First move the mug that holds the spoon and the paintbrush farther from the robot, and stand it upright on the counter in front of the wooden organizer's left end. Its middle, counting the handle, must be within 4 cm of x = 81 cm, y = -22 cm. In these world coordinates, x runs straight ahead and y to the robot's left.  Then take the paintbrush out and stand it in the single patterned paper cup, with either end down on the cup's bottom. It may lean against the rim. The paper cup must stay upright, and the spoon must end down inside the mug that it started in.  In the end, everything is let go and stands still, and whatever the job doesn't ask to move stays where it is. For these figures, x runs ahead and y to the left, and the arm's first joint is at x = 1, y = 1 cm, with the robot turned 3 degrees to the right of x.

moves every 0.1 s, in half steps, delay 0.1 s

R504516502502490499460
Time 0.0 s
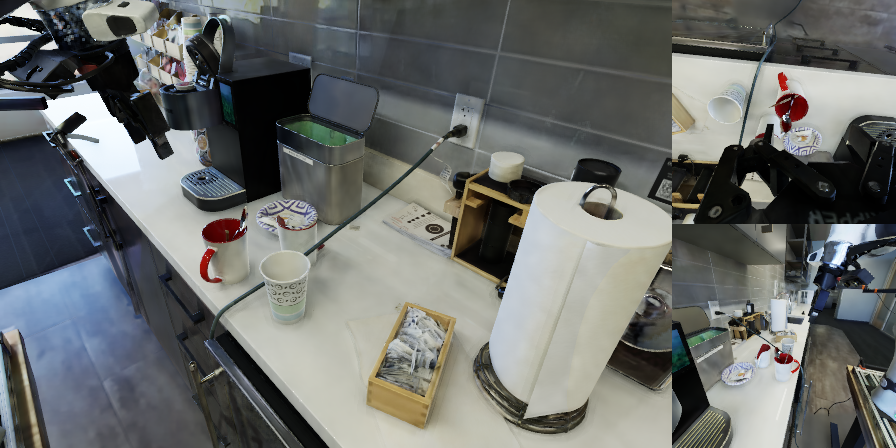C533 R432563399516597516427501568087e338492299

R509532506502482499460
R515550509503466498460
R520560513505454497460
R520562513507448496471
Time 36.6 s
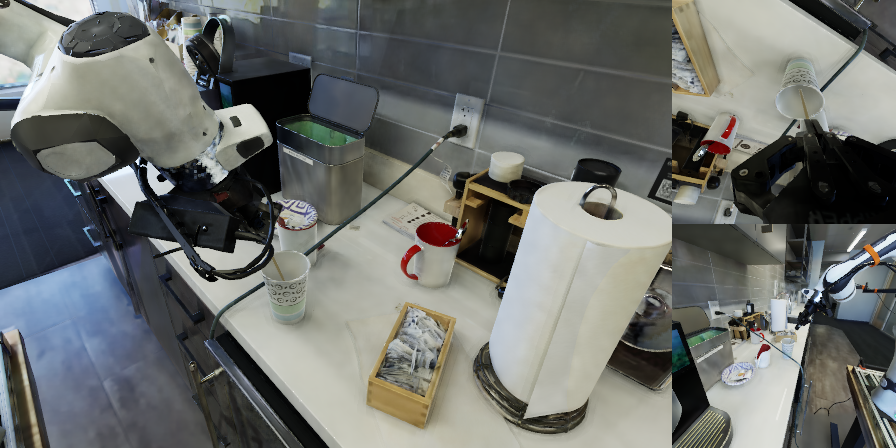C533 R476591377525588540408509538005e362485308

R514560510
R514548510
R512534507
R512528507
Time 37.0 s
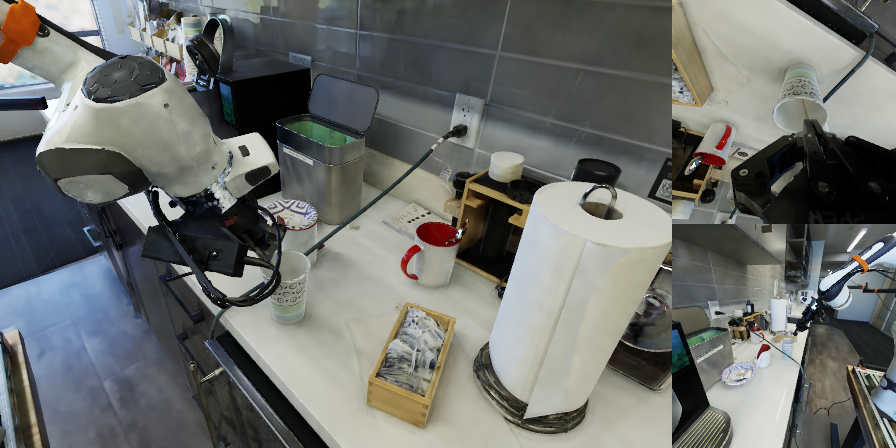C533 R477599378524588540408508538005e368485312

R509524506
R509524506
R509524506
R509526506
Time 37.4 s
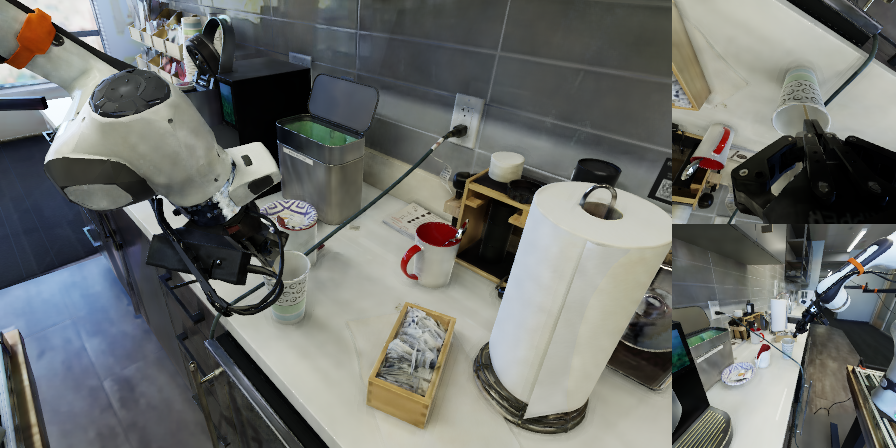C533 R477601378524588540408508538005e370485313

R510526505
R509522504
R509514504
R509508504
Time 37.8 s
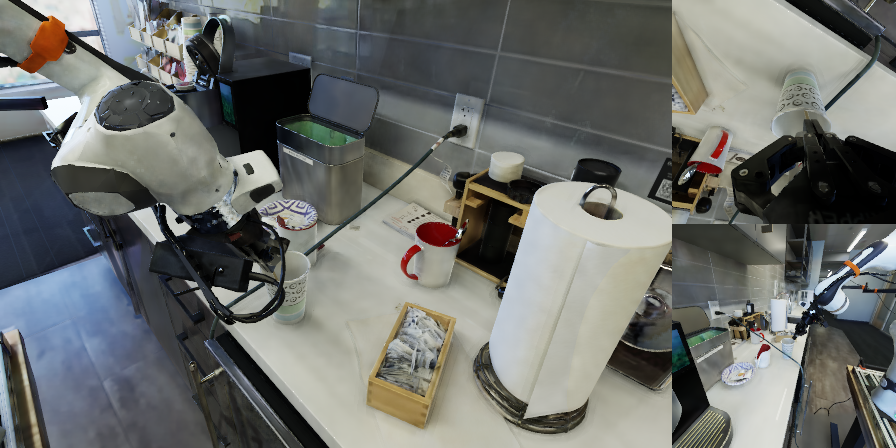C533 R477604378524588540408508538005e372485314

R509504504
R509504504
R509504504
R509504504
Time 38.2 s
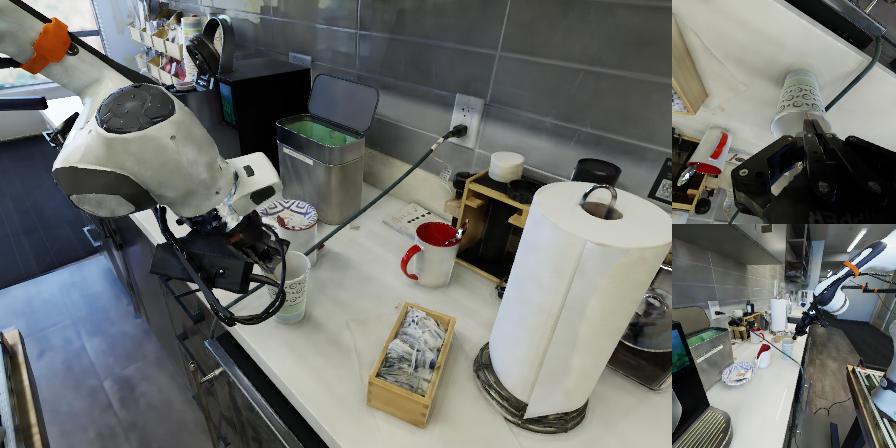C533 R477604378524588541408508537005e372485315

R508502505
R507500503
R504500502
hold
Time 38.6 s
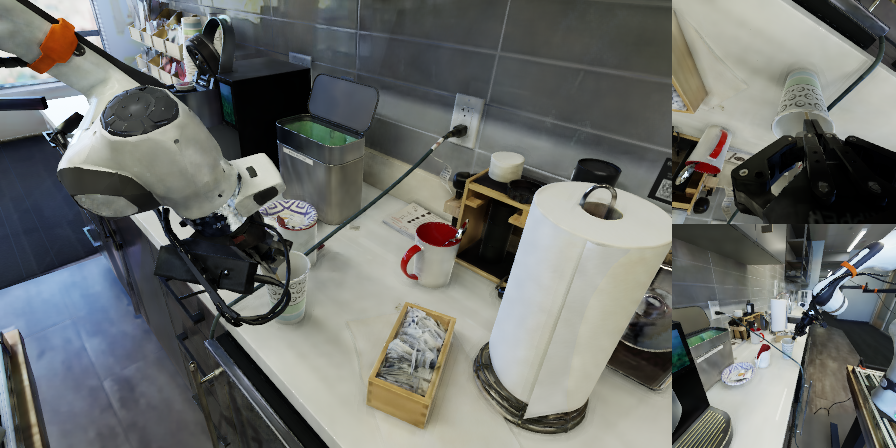C533 R478604379524588541407509536005e373485315

hold
hold
hold
R497500499501500502540
R497500499501500502540
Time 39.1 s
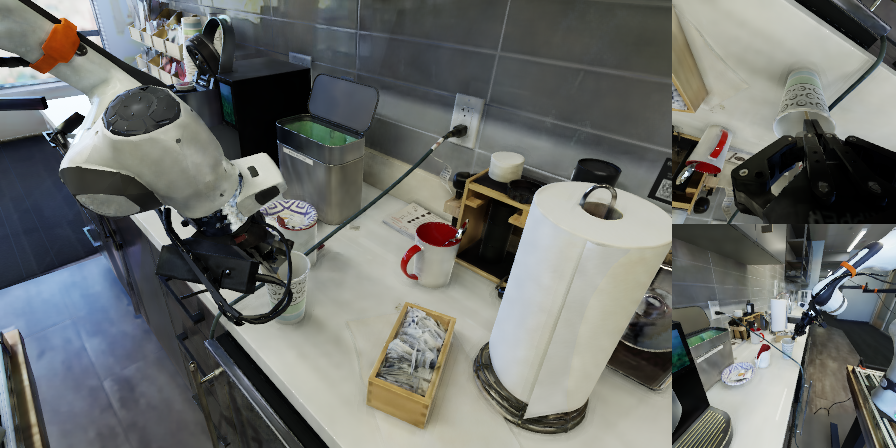C533 R478604379524588541407509536006e373485316

R497500499501498502540
R497498499501498502540
R494478494501498502540
R489456490501498502540
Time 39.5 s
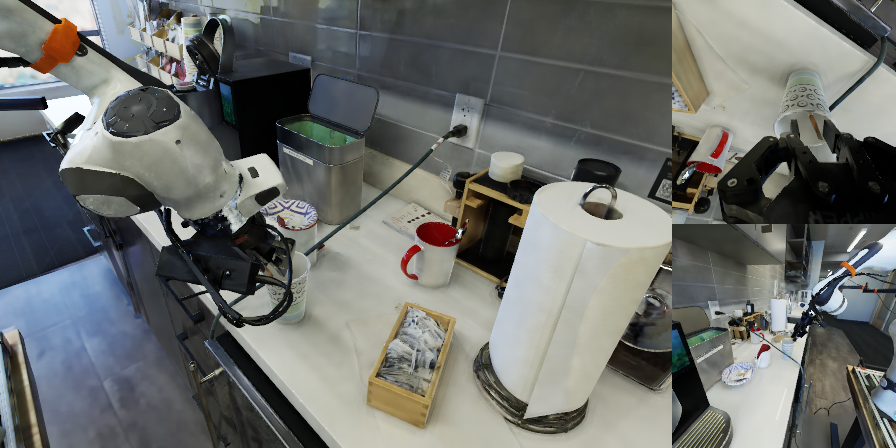C533 R479604379524588541407509536045e372485315

R486416485501500502540
R481380481502502503533
R480376484504502502523
R480386487503502501513
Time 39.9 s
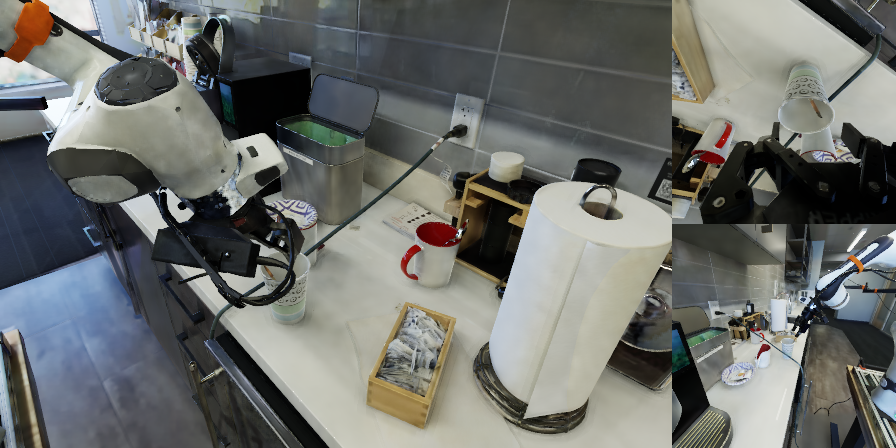C533 R479592378524588541407509535084e367485311

R481428489
R482464490
R485488491496504505500
R487500491496504505500
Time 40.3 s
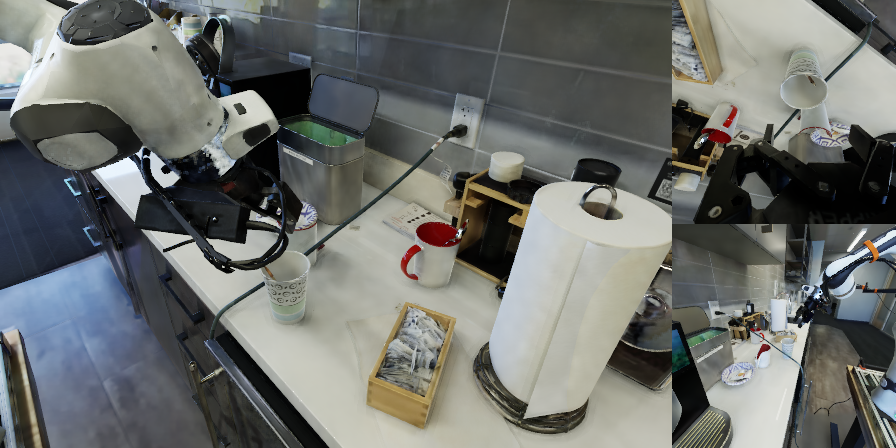C533 R478583377524587543407509534088e360486306

R489500490496504505500
R490498492
R494498494
R495496496
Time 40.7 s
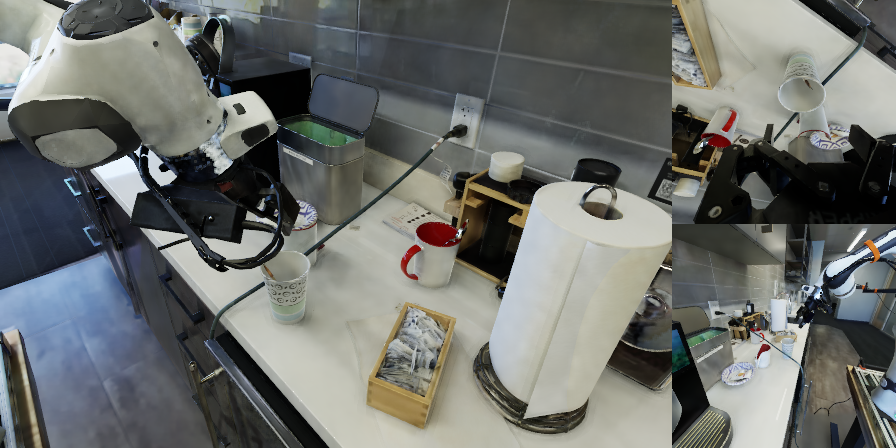C533 R477583376524588541407508536088e359486306

R497498499
hold
hold
hold
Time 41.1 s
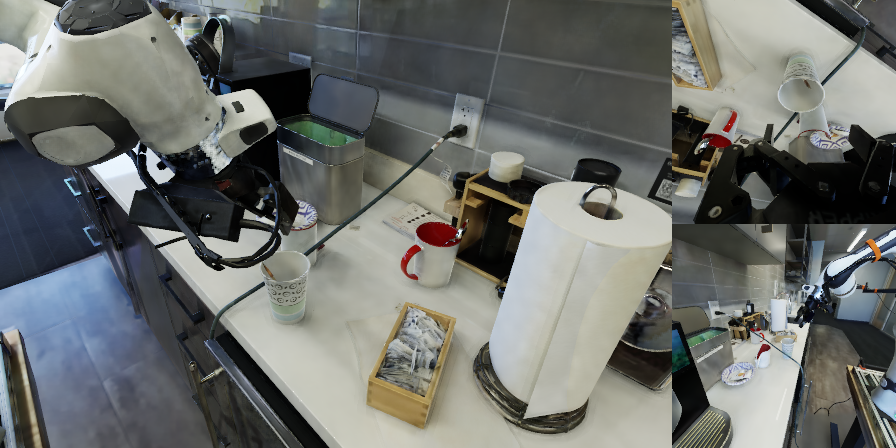C533 R477583376524588541407508536088e359486306

hold
hold
hold
hold
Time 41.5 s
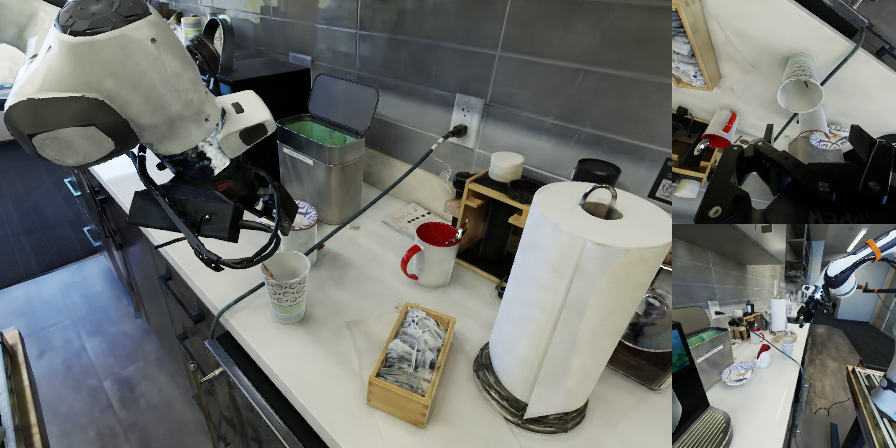C533 R476583376523588541407508536088e359486306

hold
hold
hold
hold
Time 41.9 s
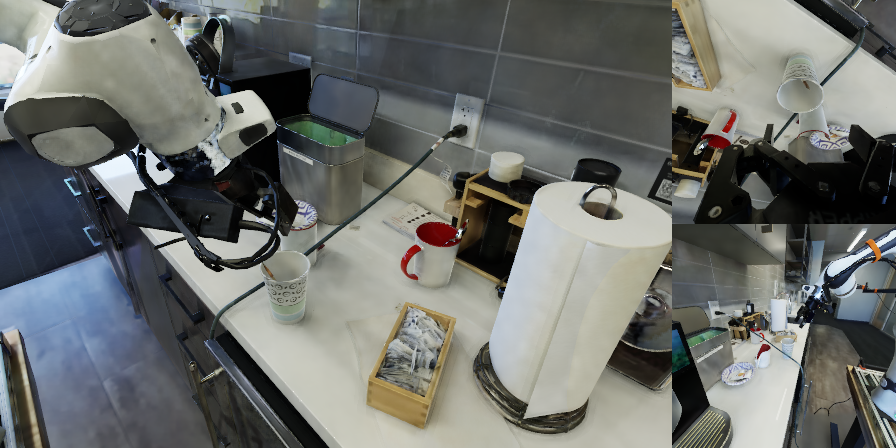C533 R476583376523588541407508536088e359486306

hold
hold
hold
hold
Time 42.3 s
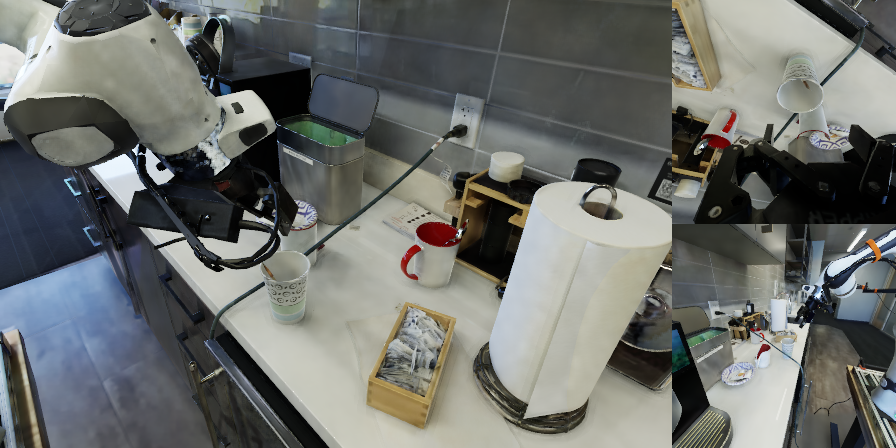C533 R476583376523588541407508536088e359486306

done
